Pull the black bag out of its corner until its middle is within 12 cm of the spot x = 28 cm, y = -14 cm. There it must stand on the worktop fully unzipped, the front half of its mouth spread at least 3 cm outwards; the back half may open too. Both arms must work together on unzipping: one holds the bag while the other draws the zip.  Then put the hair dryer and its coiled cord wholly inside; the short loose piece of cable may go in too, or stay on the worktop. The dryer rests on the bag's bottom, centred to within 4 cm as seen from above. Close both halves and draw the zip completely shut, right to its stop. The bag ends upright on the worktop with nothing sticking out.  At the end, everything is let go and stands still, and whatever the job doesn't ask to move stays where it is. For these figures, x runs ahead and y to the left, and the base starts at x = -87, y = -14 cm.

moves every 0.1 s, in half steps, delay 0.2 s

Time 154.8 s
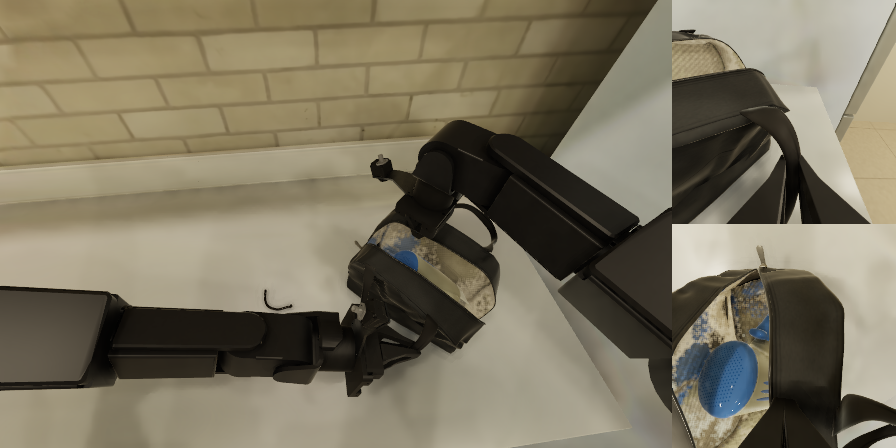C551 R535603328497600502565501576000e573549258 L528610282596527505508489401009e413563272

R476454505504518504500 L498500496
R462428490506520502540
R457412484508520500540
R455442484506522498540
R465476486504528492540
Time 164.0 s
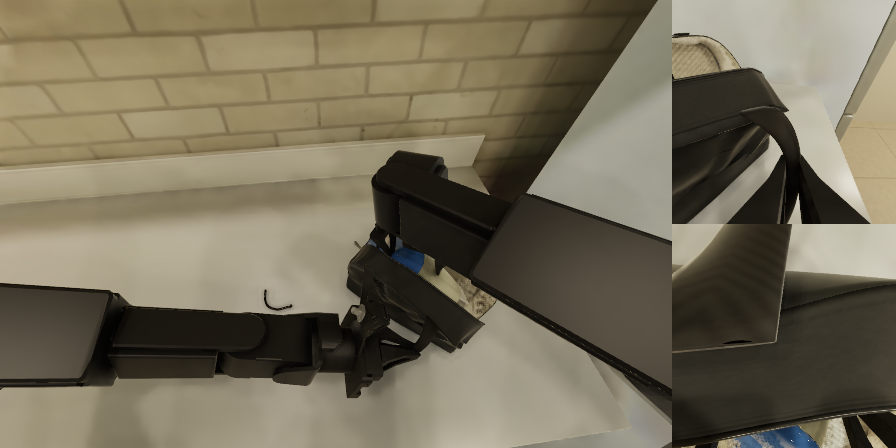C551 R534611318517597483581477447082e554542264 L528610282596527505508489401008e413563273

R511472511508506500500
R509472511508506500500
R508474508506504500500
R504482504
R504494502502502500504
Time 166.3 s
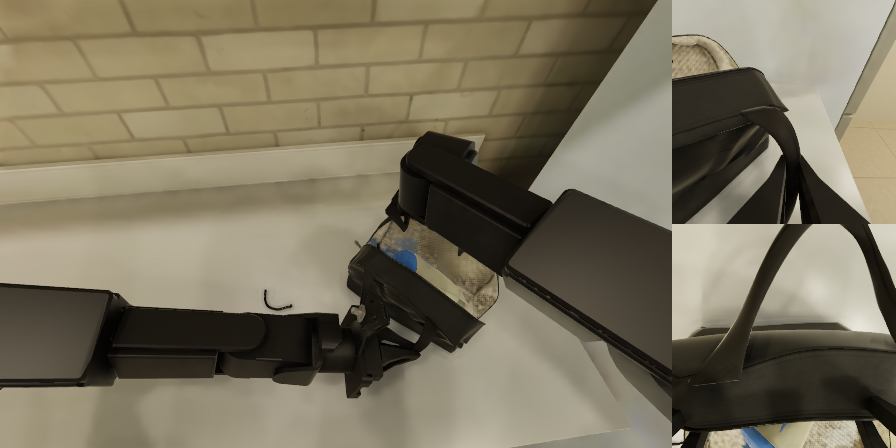C551 R542606327516599498579486440099e560544263 L528610282596527504508489401009e413563273

R461492474486494495500
R469484482490494493500
R483490487494496498500
R490496491496496496500
R485498487494496500500
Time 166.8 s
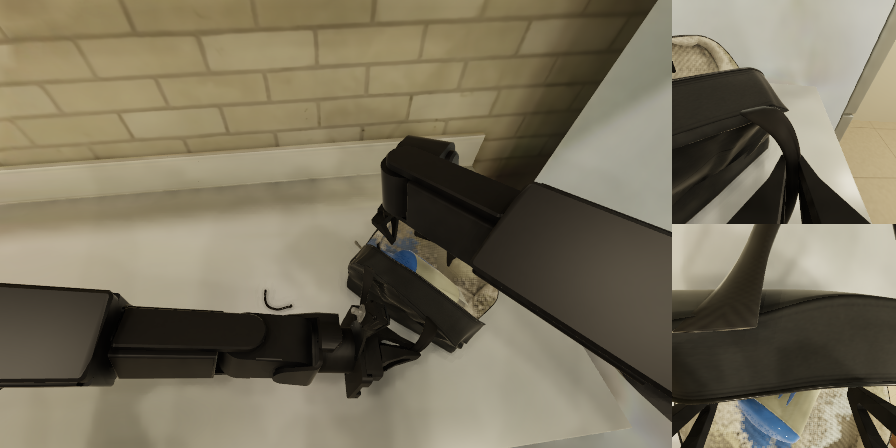C551 R535607321516598485580479444099e552540263 L528610282596527504508489401008e413563273

R483498487494496498500
R479506487494496496500
R485496489494496498500
R487506489494496498500
R490492491494498498500
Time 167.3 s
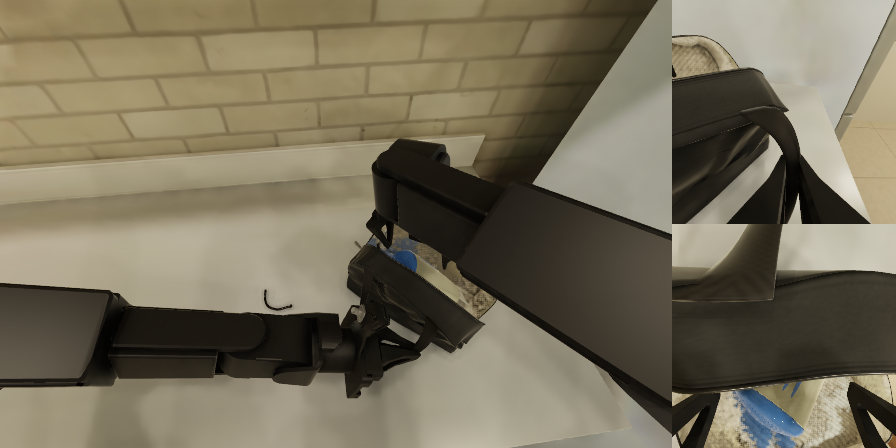C551 R533607320517597483580476445099e549539263 L528610282596527504508489401008e413563273

R487504489492496498500
R487496489494496498500e492488504
R487502489494496498500
R490498491494498498500
R492496494494498498500
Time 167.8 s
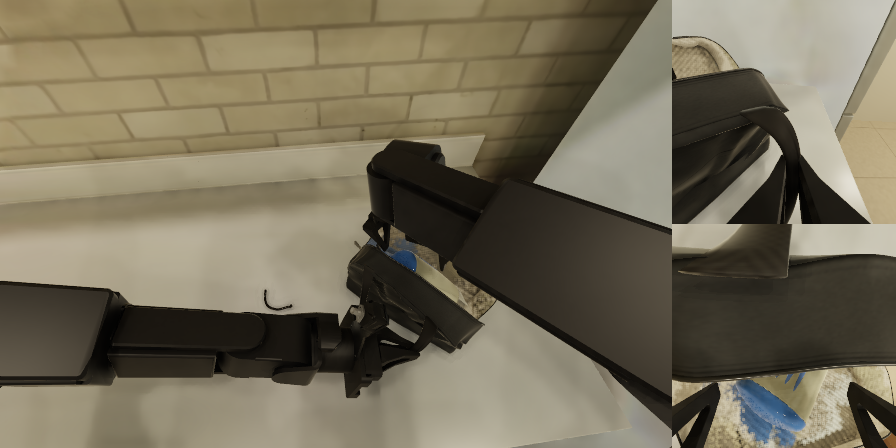C551 R532607319517597481581475447099e548538263 L528610282596527504508489401008e413563273

R492494496e494488504
R492492496
R492494496
R492500496
R492500496
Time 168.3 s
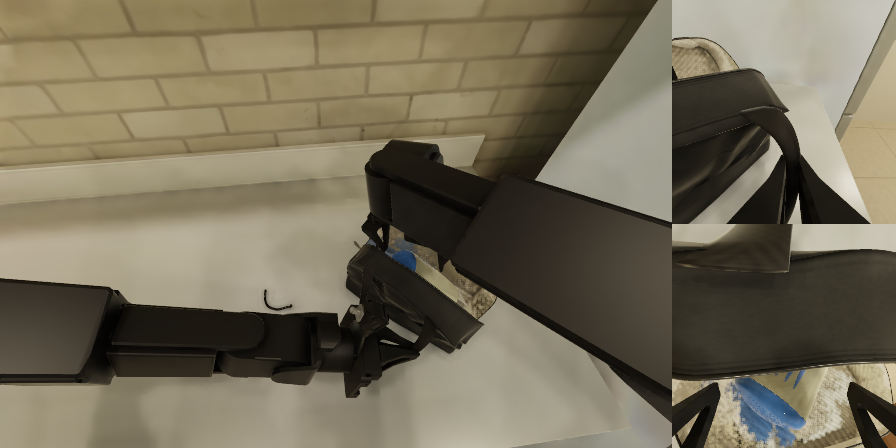C551 R532607318518596480581474447099e548537264 L528610282596526504508489401008e413562273

R496500496
R498498496
hold
hold
hold
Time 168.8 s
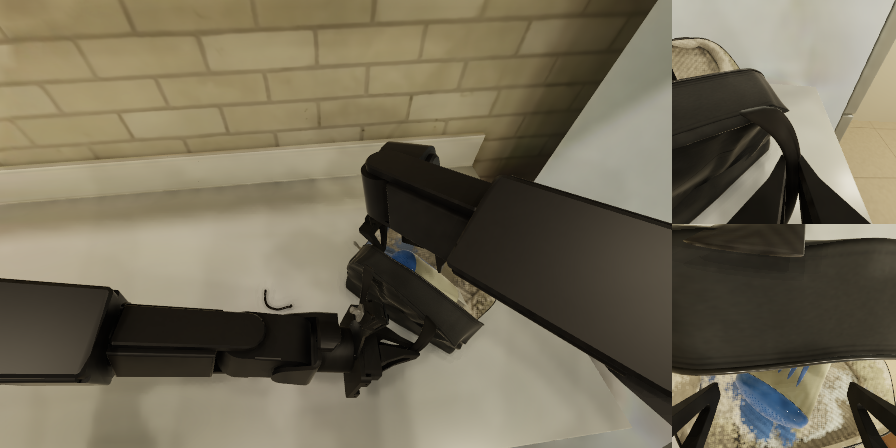C551 R531607318518596479581473448099e547537264 L528610282596526504508489401008e413562273

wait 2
R500496500
hold
R500496502
R500496502
R500506500502500498500
R502516496506500496500
R500522492
R499524490500498500500e535528512
R508526494e539532514
R506530492500500504500
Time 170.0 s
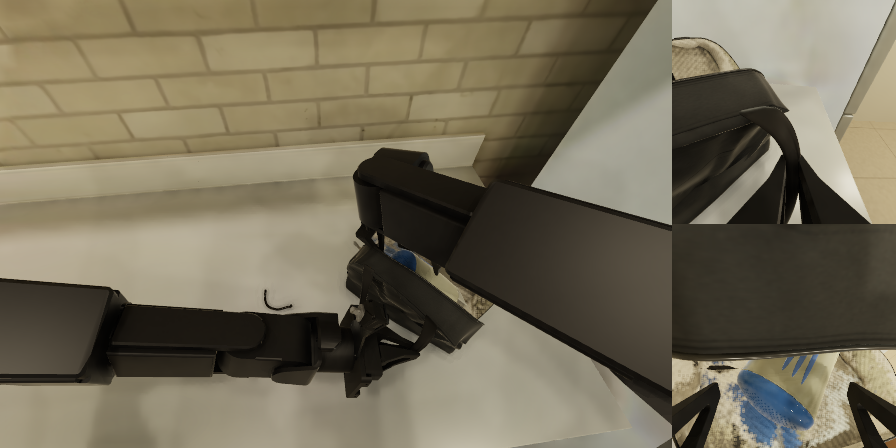C551 R530608317522596484581472448099e548537264 L528610282596526505508489401008e413562273

R508522492
R506516494502500502500
R510516497
R510514497
R510512499
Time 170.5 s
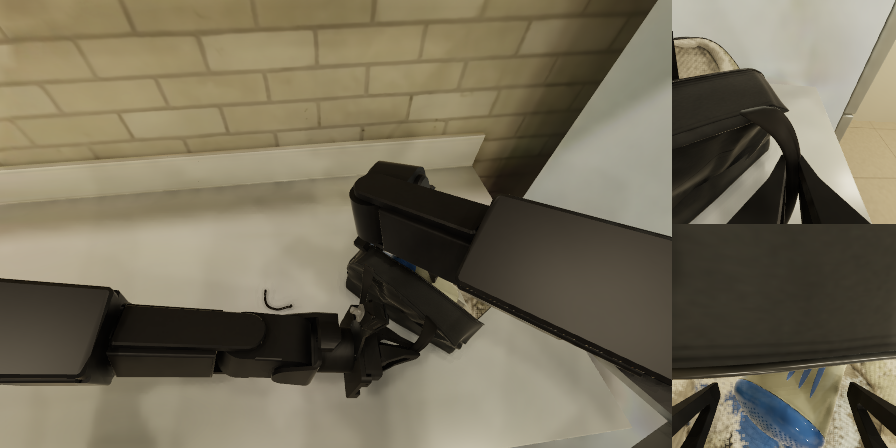C551 R530612316522596485581473447099e552541266 L528610282596527505508489401008e413562273

R508512498498502500494
R508512498500502500494
R506508498500500500489
R504502498498500500489
R502500498498500500489
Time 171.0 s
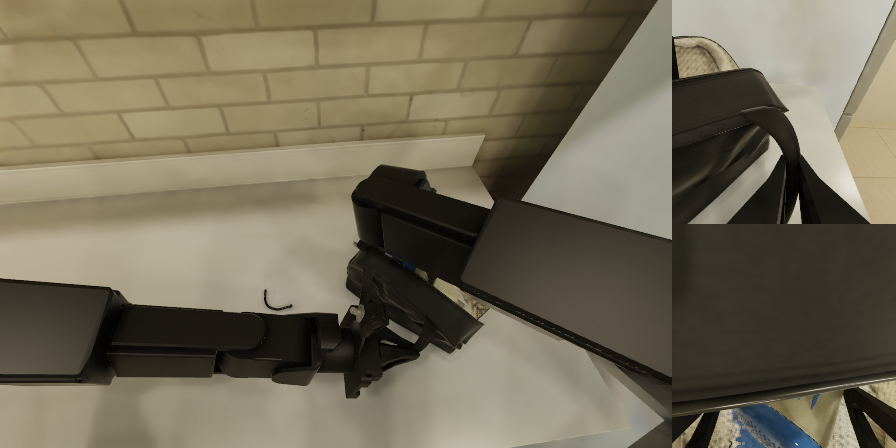C551 R531614316522596485580474446092e553542266 L528610282596527504508489401008e413562273

R498500502500498500489
R498500502500498500489
R498502500500500500494
R498502500500500500494
R500502500500500500494
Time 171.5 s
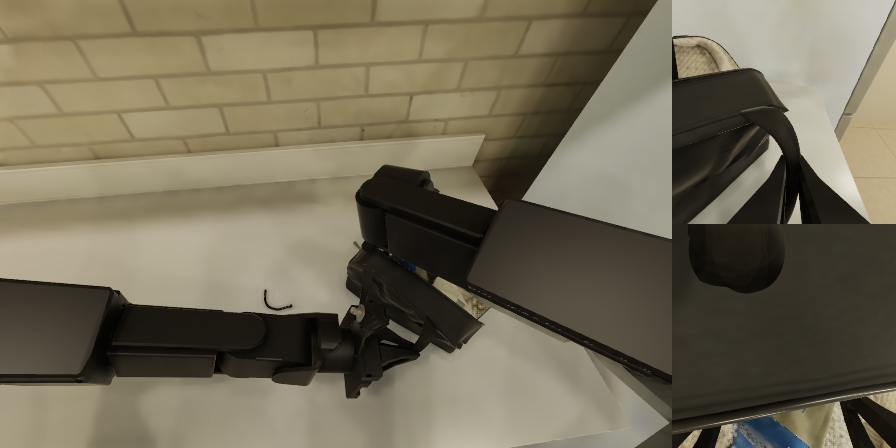C551 R531614316522597485580474446085e554543266 L528610282596527504508489401008e413562273

R500502500500500500504
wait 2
R502500502500500498500
R504498504502498498500
R506496506
R508492508504498496500
R508492508506498496500
R511490511506500494500
